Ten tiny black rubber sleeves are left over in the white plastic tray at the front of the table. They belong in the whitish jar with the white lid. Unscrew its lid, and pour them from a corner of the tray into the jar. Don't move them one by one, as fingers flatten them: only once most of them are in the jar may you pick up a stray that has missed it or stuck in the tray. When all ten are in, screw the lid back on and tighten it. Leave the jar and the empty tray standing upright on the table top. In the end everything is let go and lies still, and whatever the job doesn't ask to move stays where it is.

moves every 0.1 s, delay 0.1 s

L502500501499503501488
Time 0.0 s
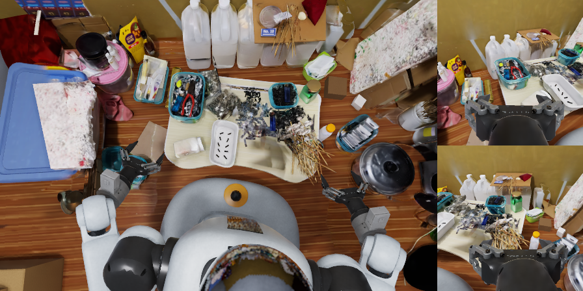C576 R600740290488558581599503513102e570700147 L444739315535556576591498460102e436707170

L505501503499505501488
L509501507498510502491e454490513
L513502508497515503500e440488521
L514506508495517505500
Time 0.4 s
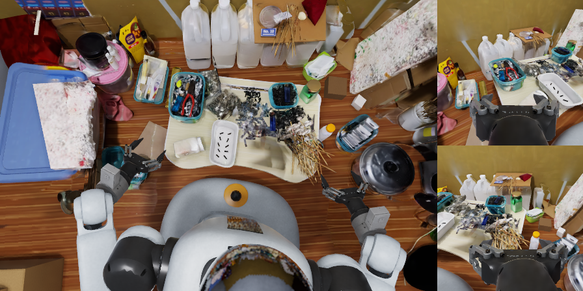C576 R600740290488558581599503513102e570700147 L447738317542558570586499450091e425706174

L516506509494517505500
L518505511493516507500
L518506510492515508500e430467555
L519506509491514510500e410423568
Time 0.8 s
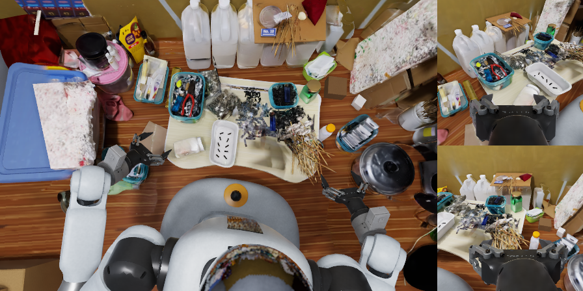C576 R600740290488558581599503513102e570700147 L454740320551567554573500431091e401699192

L516512505489513513500
L515516500488513514500
L514515501489511514500
L512515501490510515500
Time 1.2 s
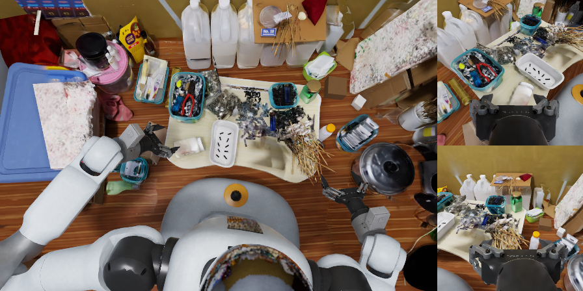C576 R600740290488558581599503513102e570700147 L462743323547581535560500420091e375668224

L512514500491511516500
L511513501491510516500
L508512503492509517500
L510513503493508517500
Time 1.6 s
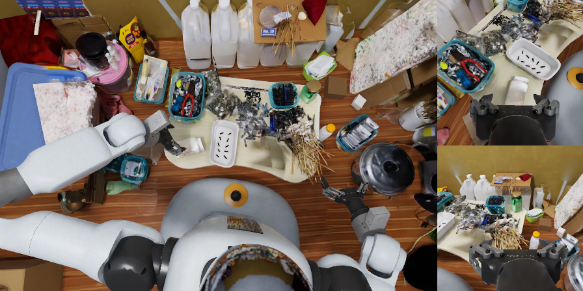C576 R600740290488558581599503513102e570700147 L468748323532593517548499412091e379638262

L511513501493508517500e561447576
L510513501493508517500e572451568
L508513502493508517500
L507513501494507517500
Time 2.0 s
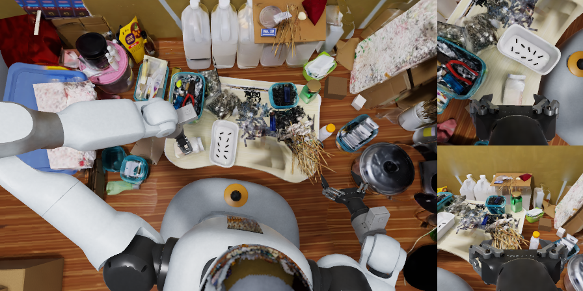C576 R600740290488558581599503513102e570700147 L472753322511599504538500408091e403618290

L508512501496506515500e579475537
L505509502497505511500e564482524
L502507502498503509500
L502506501498502508500
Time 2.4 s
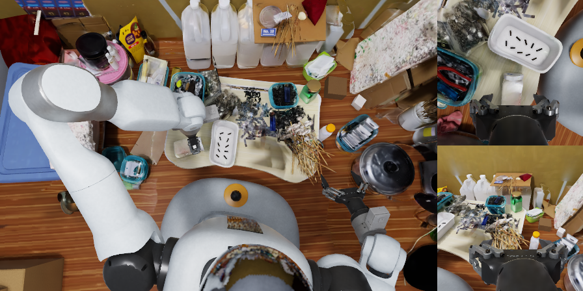C576 R600740290488558581599503513102e570700147 L475757322492600498531500405091e431609304

L504506500498503507500e546493509
L503505501498503507500e547492506
L500503503499502506500
L502503503499501505500
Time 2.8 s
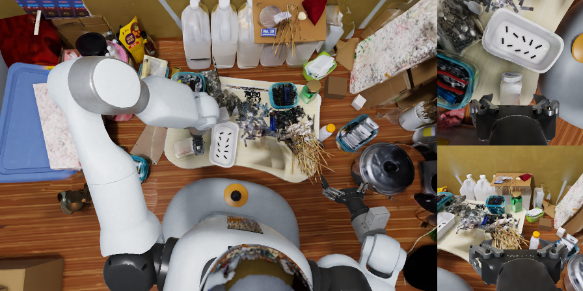C576 R600740290488558581599503513102e570700147 L477759321482598495527500404091e448607307

L502505500498501505500e539497501
L502503500499502503500e532496500
L498500504
L499499503
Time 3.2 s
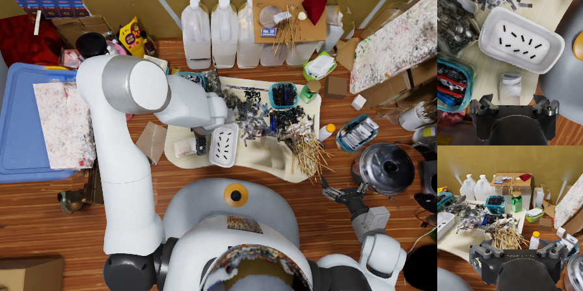C576 R600740290488558581599503513102e570700147 L478761321477597494525500403091e459606308

hold
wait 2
L499504501500500500492
L498508501500500500492
L495517499500500501494
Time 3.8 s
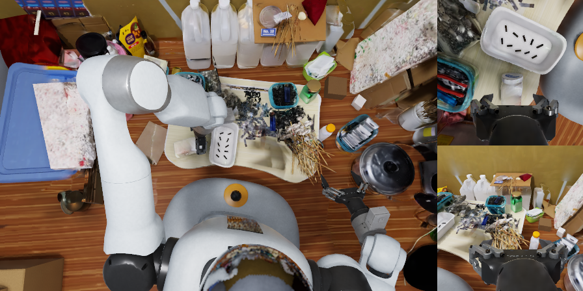C576 R600740290488558581599503513102e570700147 L478761321477597494525500403087e459607308

L494522499e509514508
L495518498499501500500e508511506
L494514499
L495513499
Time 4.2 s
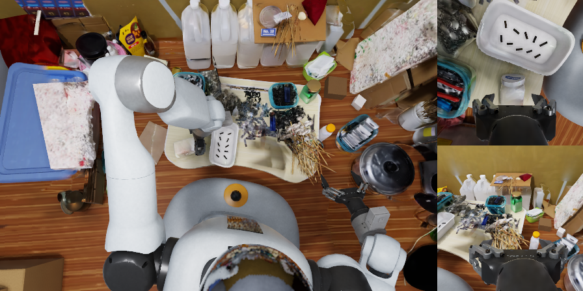C576 R600740290488558581599503513102e570700147 L476768322477597494524500403084e461611311

L496512498
L497510500
L497509500
L497507500500501500500
